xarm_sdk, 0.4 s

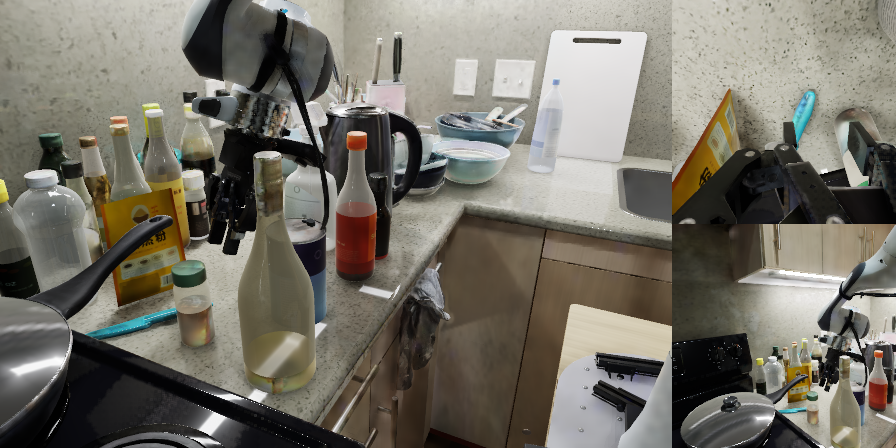R 612 -30 101, 13 35 -93, -92 39 2, 43. Camera 159 469 422, 43 -81 -41, -88 -47 0
arm.set_servo_cartesian([611.5, -30.0, 100.6, 179.1, 22.2, -113.4])
arm.set_gripper_position(419)

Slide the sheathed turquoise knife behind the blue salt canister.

arm.set_servo_cartesian([627.7, -8.8, 71.1, 180.0, 24.1, -105.6])
arm.set_gripper_position(426)
